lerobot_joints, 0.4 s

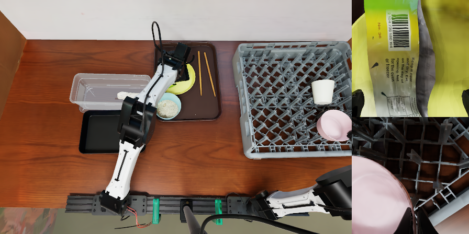R joints -60 105 86 -51 -21 -18, 249 -587 144, 45 -9 -89, -58 -79 -21, 4. L joints -23 145 125 -51 -14 -34, 541 63 37, 41 9 -91, 22 -98 0, 88. Camera 38 35 903, 34 1 -94, 1 -100 -1
{"right_j1.pos": -59.7, "right_j2.pos": 105.4, "right_j3.pos": 85.7, "right_j4.pos": -51.5, "right_j5.pos": -20.7, "right_j6.pos": -17.9, "right_grip.pos": 5, "left_j1.pos": -23.2, "left_j2.pos": 144.7, "left_j3.pos": 125.1, "left_j4.pos": -51.0, "left_j5.pos": -13.7, "left_j6.pos": -33.6, "left_grip.pos": 96}

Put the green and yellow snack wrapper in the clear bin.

{"right_j1.pos": -59.7, "right_j2.pos": 105.4, "right_j3.pos": 85.7, "right_j4.pos": -51.5, "right_j5.pos": -20.7, "right_j6.pos": -17.9, "right_grip.pos": 0, "left_j1.pos": -22.5, "left_j2.pos": 148.0, "left_j3.pos": 128.6, "left_j4.pos": -51.6, "left_j5.pos": -14.1, "left_j6.pos": -33.6, "left_grip.pos": 97}
